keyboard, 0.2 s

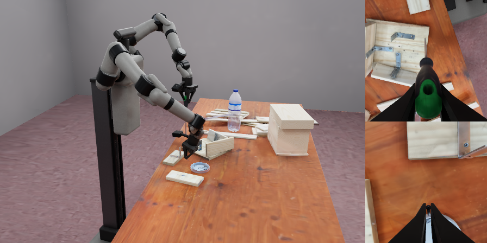R 20 788 1640, -31 93 19, 47 -2 88, 5. L 24 564 1874, 0 100 0, -79 0 62, 24. Camera 847, 0 34 94, 100 0 0

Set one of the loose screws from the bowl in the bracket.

R> a11 r2 w4 i2 e7 j3 x5 L> x11
